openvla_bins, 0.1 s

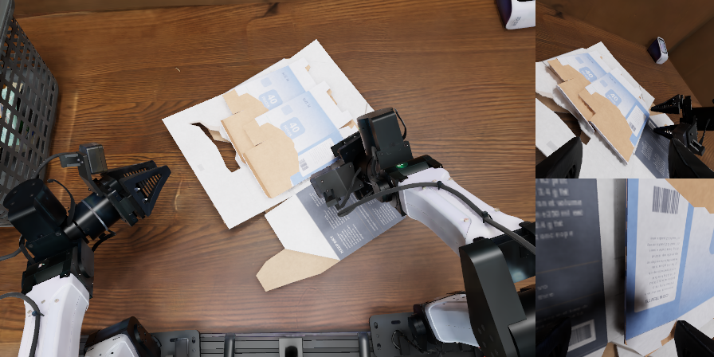R 154 -34 875, -23 -15 96, -47 -85 -24, 64. L -184 -13 736, 69 -61 39, 59 17 -79, 51. Camera 870, -7 -33 -94

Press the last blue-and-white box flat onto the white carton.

128 123 111 141 122 130 161 128 128 128 128 128 128 126
